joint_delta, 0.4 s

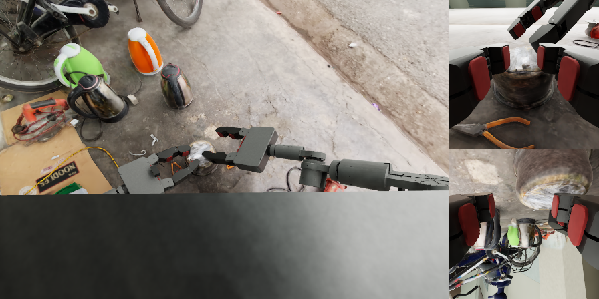R joints 126 -80 -7 50 23 9 26, 559 43 109, 36 74 -56, -89 45 2, 106. L joints -86 -79 133 -24 14 -63 -8, 496 137 110, 55 -80 -24, -83 -55 -6, 59. Torso joints 62. Base. Camera 139 1 979, 41 -1 -91, -1 -100 0

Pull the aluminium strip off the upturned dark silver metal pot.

R500506502513496498503500 L469472526594474445515493 B500500500
